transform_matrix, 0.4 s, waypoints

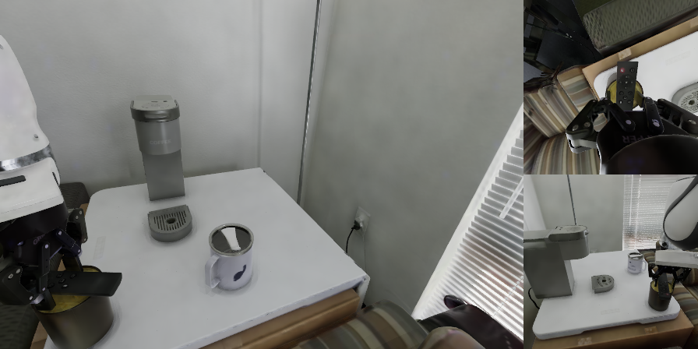R 470 74 112, -1 0 -100, 84 55 -1, 58. Camera 408 -302 442, 77 46 -45, 54 -84 5
matrix: -0.547 0.837 -0.014 0.470 0.837 0.547 -0.004 0.074 0.005 -0.014 -1.000 0.112; gripper: 0.058

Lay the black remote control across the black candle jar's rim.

matrix: -0.547 0.837 0.005 0.473 0.837 0.547 -0.005 0.073 -0.007 0.002 -1.000 0.151
